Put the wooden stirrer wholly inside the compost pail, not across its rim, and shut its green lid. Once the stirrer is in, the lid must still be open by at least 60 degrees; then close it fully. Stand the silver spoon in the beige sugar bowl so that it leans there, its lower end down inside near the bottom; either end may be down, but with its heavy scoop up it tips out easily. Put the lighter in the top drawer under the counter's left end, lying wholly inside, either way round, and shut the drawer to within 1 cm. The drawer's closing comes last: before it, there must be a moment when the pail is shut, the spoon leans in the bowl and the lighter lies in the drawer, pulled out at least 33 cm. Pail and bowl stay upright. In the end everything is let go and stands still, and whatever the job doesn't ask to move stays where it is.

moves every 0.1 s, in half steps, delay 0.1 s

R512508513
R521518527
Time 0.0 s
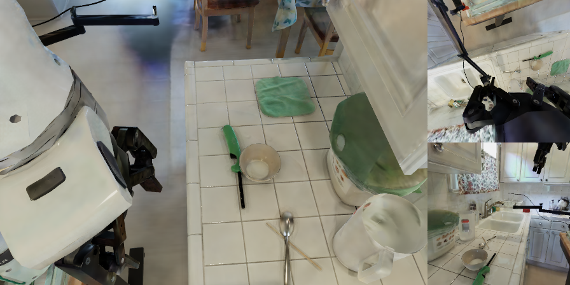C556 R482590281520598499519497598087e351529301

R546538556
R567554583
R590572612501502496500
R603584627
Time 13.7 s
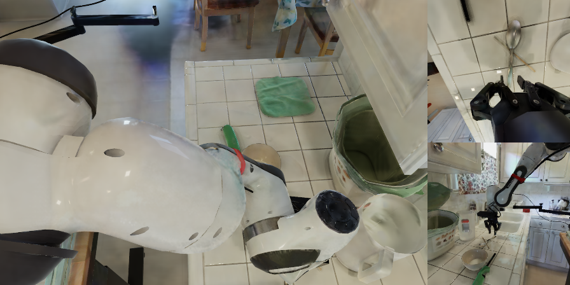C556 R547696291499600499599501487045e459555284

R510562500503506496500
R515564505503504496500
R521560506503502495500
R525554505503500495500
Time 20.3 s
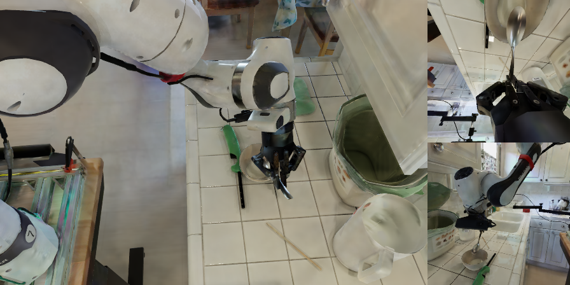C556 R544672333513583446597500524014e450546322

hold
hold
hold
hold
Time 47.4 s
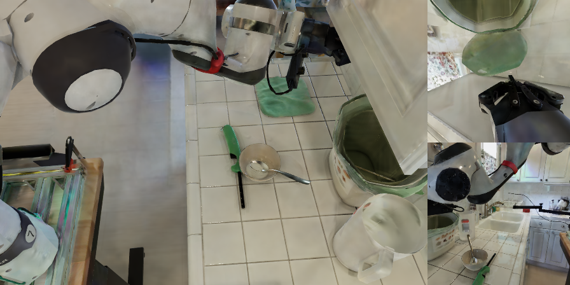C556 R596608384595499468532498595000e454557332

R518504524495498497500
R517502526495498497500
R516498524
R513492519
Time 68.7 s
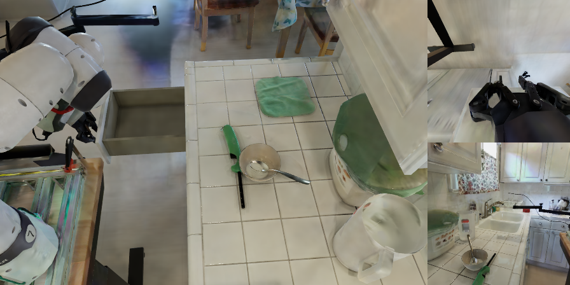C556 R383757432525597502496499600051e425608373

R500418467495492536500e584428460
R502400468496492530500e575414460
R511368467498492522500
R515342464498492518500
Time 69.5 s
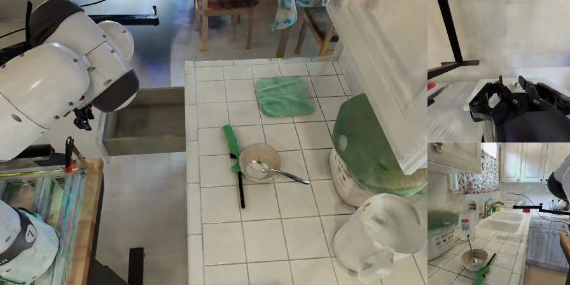C556 R384728430498600501496499600051e445590361

R561396451498490500500e530388441
R573410453498490498500
R598414457497492493500
R618416459498492491500
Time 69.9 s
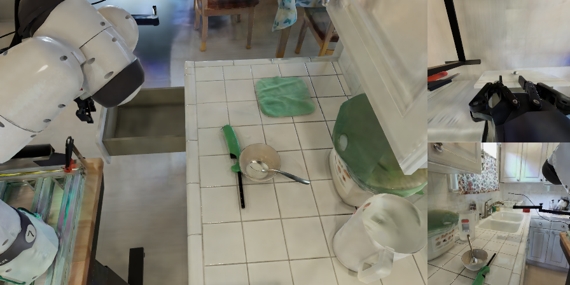C556 R393717428496600501496499600051e450580353

R624424453498492491500
R623432447498490491500
R629444434497492493500e516412420
R638450424497494493500e515416415
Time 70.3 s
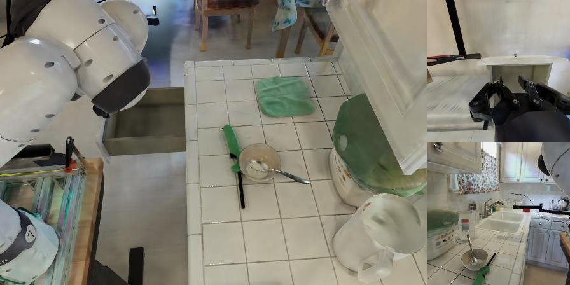C556 R412710427497600501497499600051e455572343

R653454417497498493500
R667454409497502493500
R672456406497510495500
R672458404496516497500
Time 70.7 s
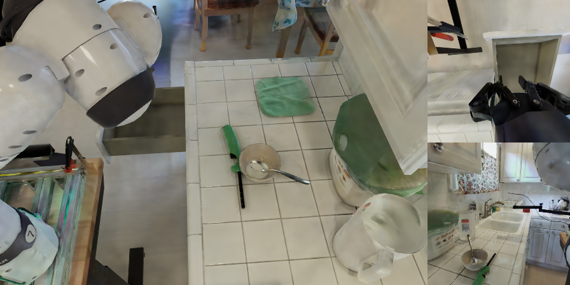C556 R437706420498600502502498600051e460566331

R668458405495526497512e494432417
R663460408495532497512e488434430
R664458415495544495510
R665456419495552495500
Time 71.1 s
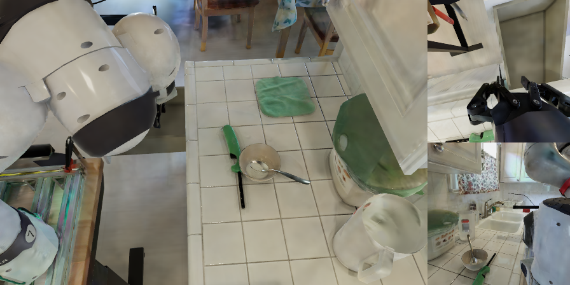C556 R464702409497600502523499597064e462562319

R665458421495566495500
R663460421495580497500
R661464420493596496500e484468476
R657466421492606498500e486472489
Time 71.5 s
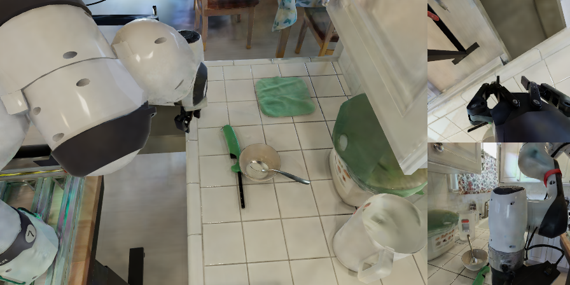C556 R491698400498600503560498580064e463559312

R637468430492604498500
R618468440492600498500
R581474453490580498500
R553480460490562500500
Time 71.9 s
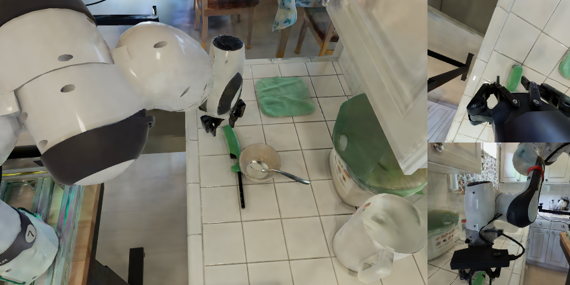C556 R514694393500600505592498539064e463559310

R520486469490536500500
R499490473487518502500
R487492475487508502500
R480494476487504502500
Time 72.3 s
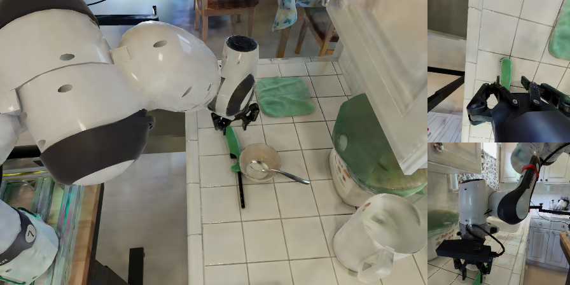C556 R519693393501600505597498525064e463559311

R481494474487502502500
R483494472487500502500
R487492475489500502500
R490490480494500501500
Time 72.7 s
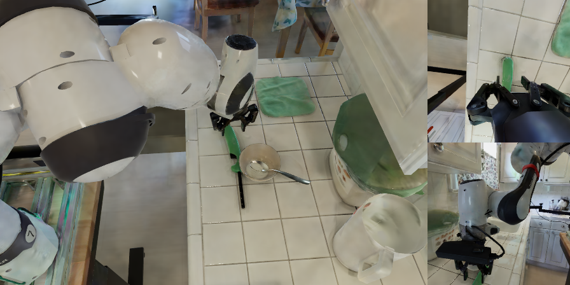C556 R517694391500600502597500524064e462559311

R491492486
R492496490
R493500495
R496502499
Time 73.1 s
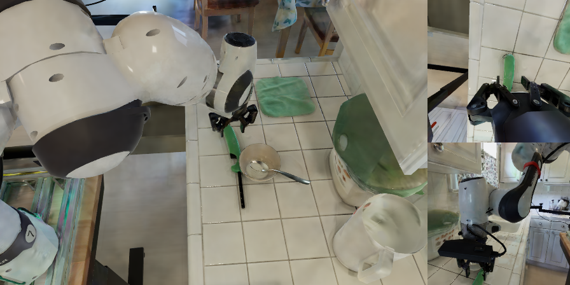C556 R516692389500600500597500524064e462557311

hold
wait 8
R506516499
R509532496
R511546496
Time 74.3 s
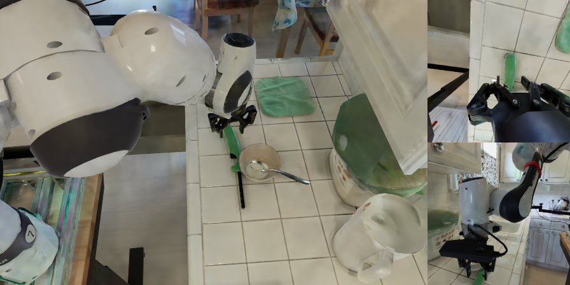C556 R516693388500600499597500523064e462558311

R510558500
R509560506
R510560512
R511554515
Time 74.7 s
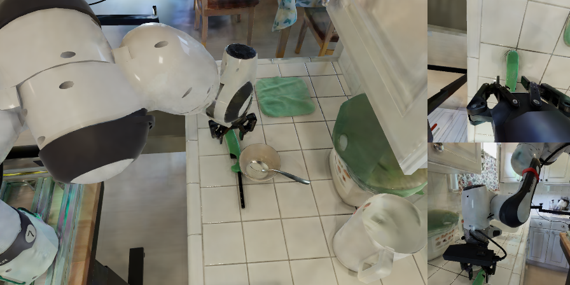C556 R516700386498600500598502522064e463561311

R513548515499496496500
R513534515499496496500
R514524513499496494500
R514516511499496494500
